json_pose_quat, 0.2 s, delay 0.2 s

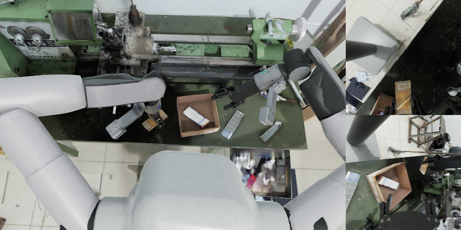R 368 -118 193, -20 72 -66, 17 69 70, 70. L 315 115 135, 0 0 -100, 76 64 0, 37. Camera 61 39 971, 31 1 -95, 4 -100 0
{"right": {"position": [0.368, -0.118, 0.193], "rotation": [0.127, -0.041, -0.910, -0.392], "gripper": 0.070}, "left": {"position": [0.315, 0.115, 0.135], "rotation": [0.002, -0.421, -0.907, -0.001], "gripper": 0.037}}

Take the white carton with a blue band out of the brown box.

{"right": {"position": [0.373, -0.152, 0.179], "rotation": [0.116, -0.012, -0.931, -0.345]}, "left": {"gripper": 0.025}}
